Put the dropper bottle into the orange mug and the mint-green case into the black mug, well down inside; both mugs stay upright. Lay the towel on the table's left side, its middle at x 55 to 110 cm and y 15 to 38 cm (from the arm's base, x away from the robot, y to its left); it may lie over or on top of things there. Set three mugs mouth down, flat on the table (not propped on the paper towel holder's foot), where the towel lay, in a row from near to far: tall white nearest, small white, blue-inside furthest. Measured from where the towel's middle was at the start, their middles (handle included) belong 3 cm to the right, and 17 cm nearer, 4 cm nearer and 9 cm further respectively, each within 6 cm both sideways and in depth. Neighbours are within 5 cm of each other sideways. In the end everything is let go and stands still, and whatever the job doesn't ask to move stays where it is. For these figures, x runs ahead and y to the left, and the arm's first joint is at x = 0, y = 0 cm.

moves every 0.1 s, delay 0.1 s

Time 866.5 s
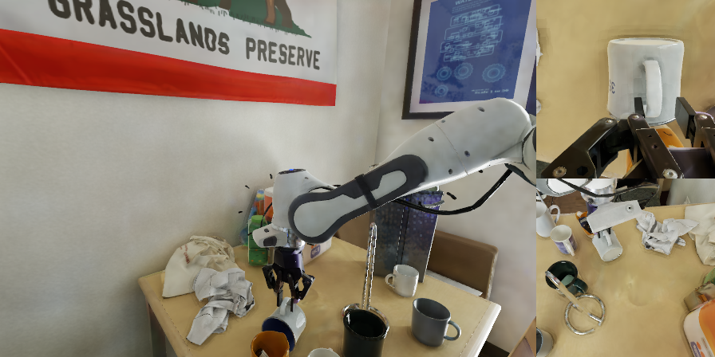C512 R512612398498600492586498450035e609504346

R487502502474501517500
R487501503474501517500
R487500505474501518500
R487499506476501517500
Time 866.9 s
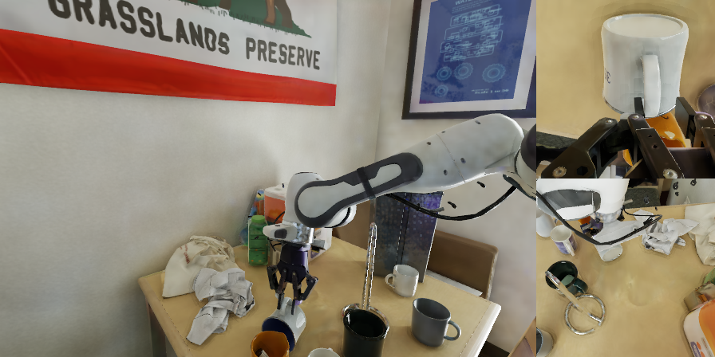C512 R512613396486594469587497450035e614510353

R487499507478502516500
R487498507481502514500
R488497507484502513500
R489496508486502511500
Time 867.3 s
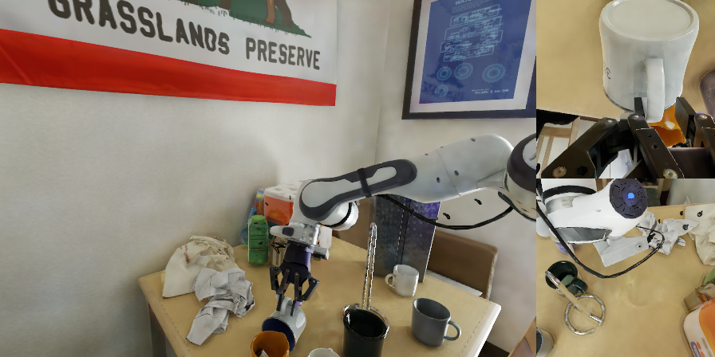C512 R511614396476584452587497451035e617519358

R490496508488502510500
R491495509491502508500
R493495510493502507500
R494495510495502506500
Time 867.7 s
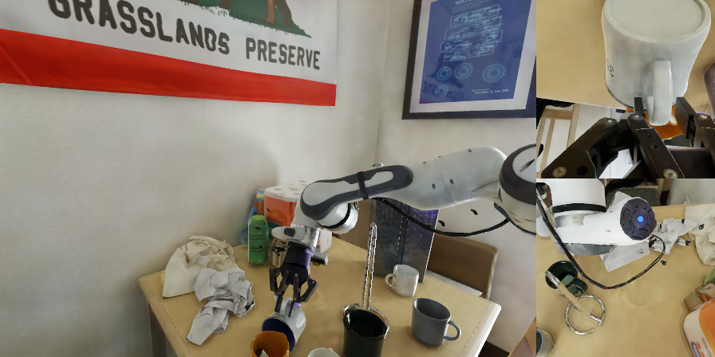C512 R510615395471578445587497451035e617524360

R495494510496502505500
R496494509497502505500
R496494509497502505500
R497496508497502504500
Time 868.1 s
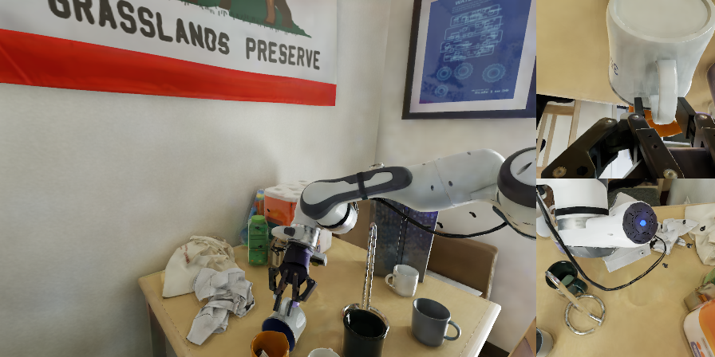C512 R509614396470577444587498450035e617526360

R499498506498501503500
R499500503
hold
R498500499
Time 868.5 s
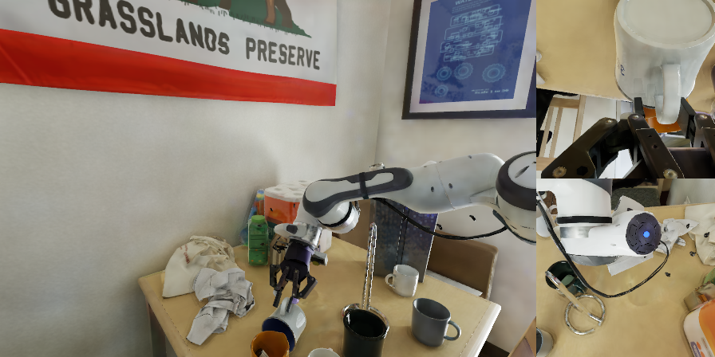C512 R509613398466575443586500449035e618528361

R499499498
hold
hold
hold
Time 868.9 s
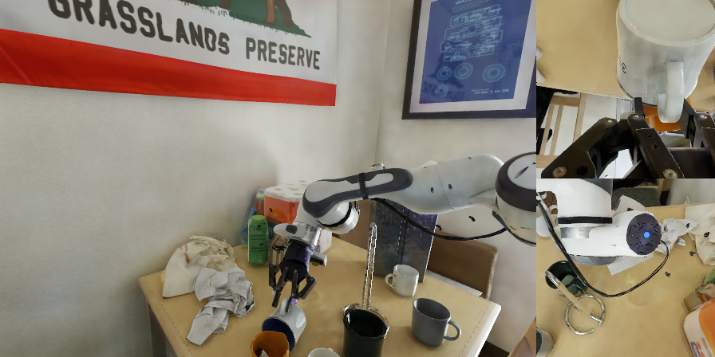C512 R508613398466574442586500449035e618528361

R501501500501500499465
R501501500501500499465
R502501501501500499467
R502501501501500499477
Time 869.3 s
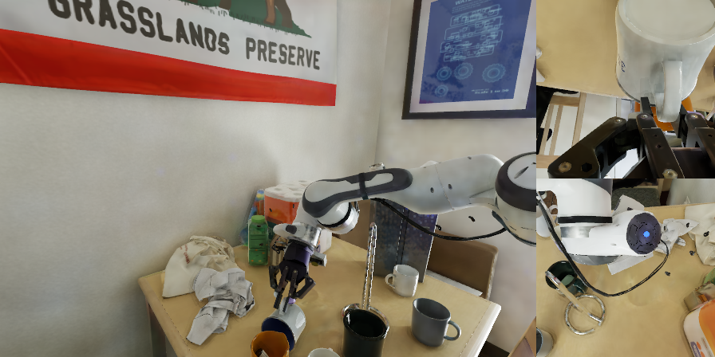C512 R508613397466574442586500449018e618528361

R502501501501500499485
R502500501501500499485
R502500501501500499485
R502500501
R502500501
R502500501
R502500501
R502501501
